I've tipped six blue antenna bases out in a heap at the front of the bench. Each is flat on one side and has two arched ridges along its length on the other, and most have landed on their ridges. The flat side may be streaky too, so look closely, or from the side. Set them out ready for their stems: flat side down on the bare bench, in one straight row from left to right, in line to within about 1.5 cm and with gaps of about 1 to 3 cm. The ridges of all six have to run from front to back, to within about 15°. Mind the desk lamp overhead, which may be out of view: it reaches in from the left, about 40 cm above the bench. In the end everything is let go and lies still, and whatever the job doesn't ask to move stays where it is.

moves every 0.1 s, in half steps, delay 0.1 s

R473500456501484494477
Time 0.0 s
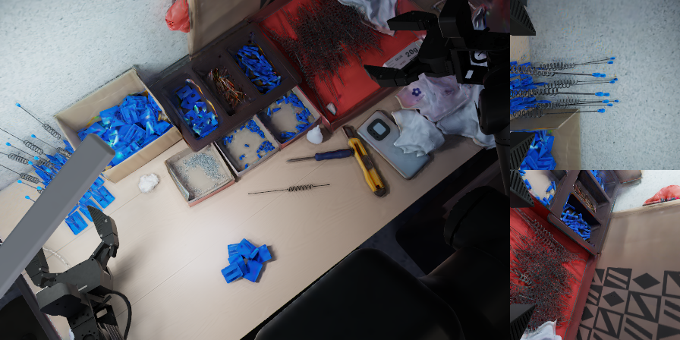C577 R555700362429559540548499588108e618683255 L404701277452524584587502549108e485696153

R446500414502466489477
R432504392501458487480
R436506392501458487490
R434504391501458487500
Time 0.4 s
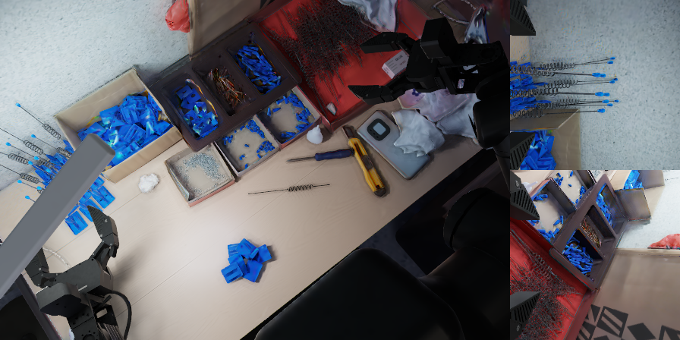C577 R545700346426563525528495596085e622679252 L404701277452524584587502549108e485696153

R434504391502458485500
R434504391502458485500
R435504389501458487500
R435504389501458487500
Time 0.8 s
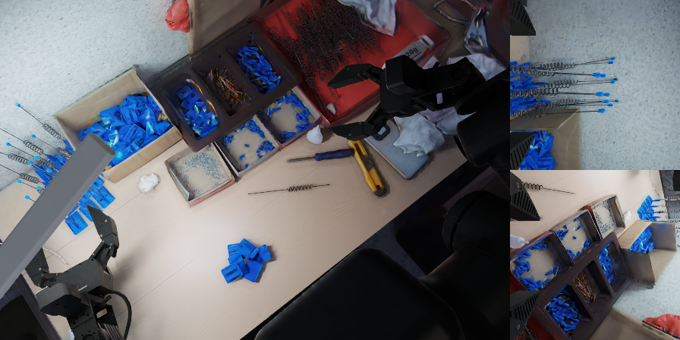C577 R531700324429570504498492600085e628674255 L404701277452524584587502549108e485696153

R435504389501458487500
R435504389501458487500
R433502393503458488500
R434512396504458489500
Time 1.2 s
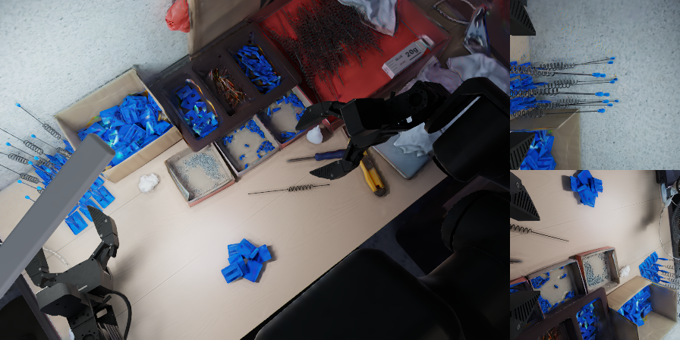C577 R518701302437577485469493595085e629669270 L404701277452524584587502549108e485696153

R436522397503458488500
R439534396501458487500
R440540401504458489500
R441544404504460489500
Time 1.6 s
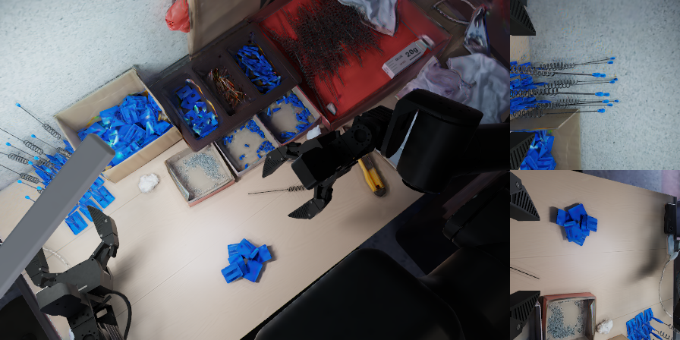C577 R506707281451582470443496582085e618667293 L404701277452524584587502549108e485696153

R439546403503460488500
R442546410502462489500
R449546421502468492500
R470540452503480495500
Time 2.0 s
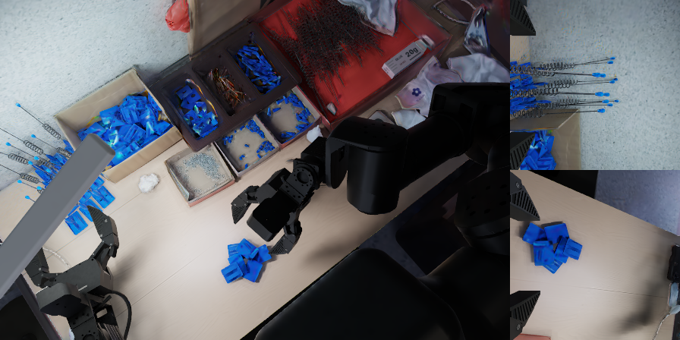C577 R494717263466586461424500565085e596671306 L404701277452524584587502549108e485696153

R488530477502490497500
R496516495
R497506498
hold
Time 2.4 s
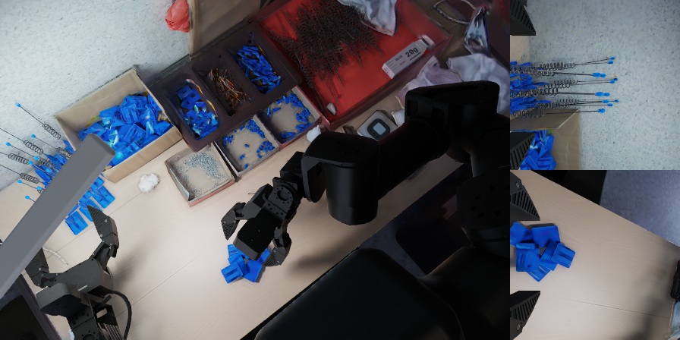C577 R492722259471587460420501559085e588673307 L404701277452524584587502549108e485696153

hold
hold
R496522495495498497467
R495546492491498492467
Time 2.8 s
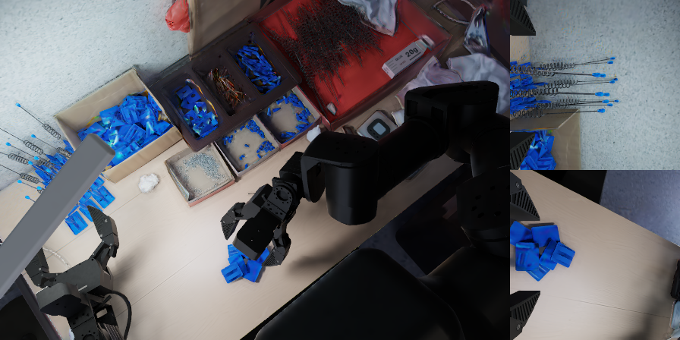C577 R491723259471587459419501559082e588673307 L404701277452524584587502549108e485696153

R501550494493500491474
R503542495496500495490
R503526495
R504516498
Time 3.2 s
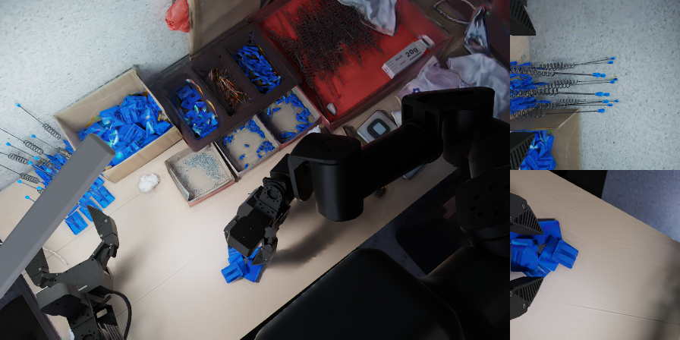C577 R491731258474586456419506558053e588675305 L404701277452524584587502549108e485696153

R504506498
R503504499
hold
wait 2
R503502499500500500483 L526486469504502493460
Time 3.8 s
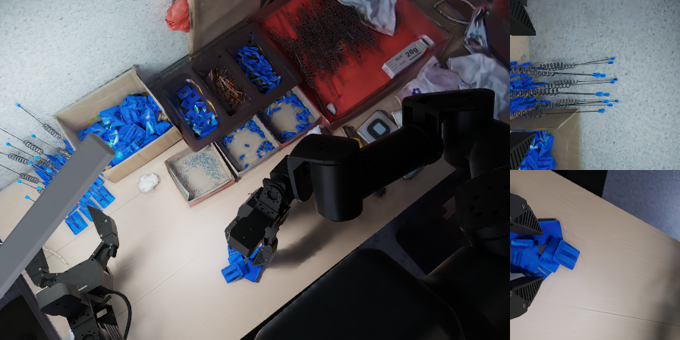C577 R491732258474586455419506558053e588675305 L404701277452524584587502549108e486695152

R502502501500500500483 L554472437506502485460
R500500500500500500487 L570476441513504470460e548460431
R500500500500500500495 L577484464522508455460e538462444
R500496500 L575492475523510449460
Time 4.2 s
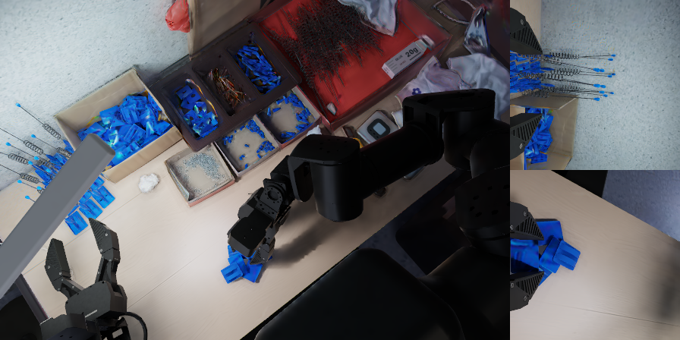C577 R491732258474586455419506558040e589675305 L416696269459524588587482545068e494691144

R500492500 L575494479525510447466
R499470502496500502500 L574492481526510448479e538466467
R495450504493500508506 L577494481526508445491e526460457
R488430512479502520500 L578502482524510444500
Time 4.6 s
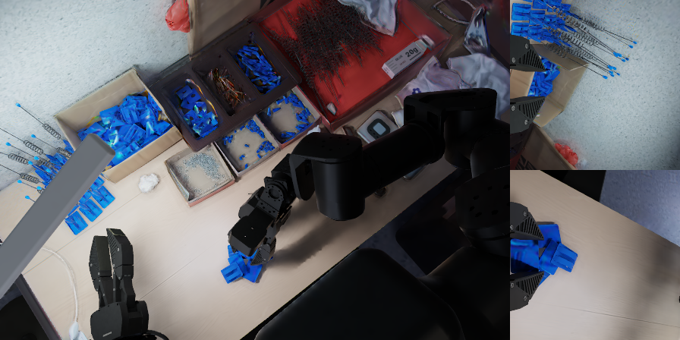C577 R491728257474585454419507558040e590674305 L433693265475517595575441530031e503684138

R487416513464502530500 L580500483525510443500
R487412530458506535500 L578498482524510444500e520458463
R485412533454508538500 L580498483526510445500e504456454
R485414533452508537500 L585502483527512444500
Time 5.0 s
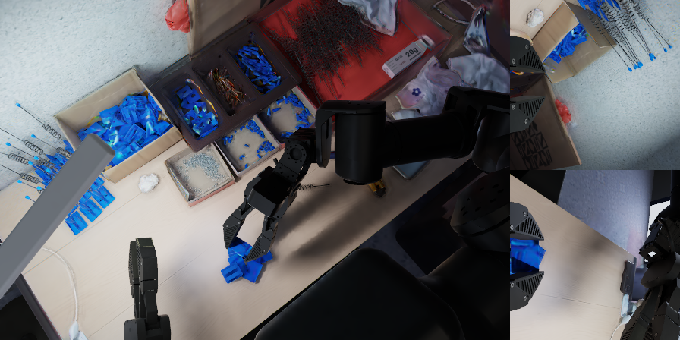C577 R488710258457561434418503557039e603673300 L449690262488505599546412510030e508677132

R487414530452506537500 L584500485525512443500
R486412527451506539500 L582498484525512443500e497468470
R485412526452506537500 L582496484527512444500e483470466
R488434521463504527500 L579500496519510453500
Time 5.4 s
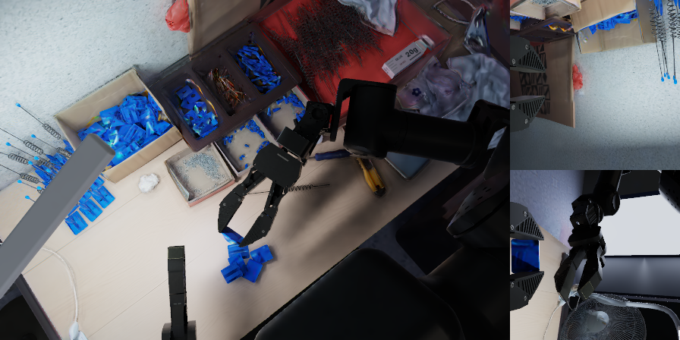C577 R485691263443521420419501558039e608676292 L465688259495487599507401488030e510670126

R490454517474504520500 L569496509514508464500
R495476509488502512500 L545492518510504480500e482504494
R498492503 L527496521502502492500e468508491
L517494515
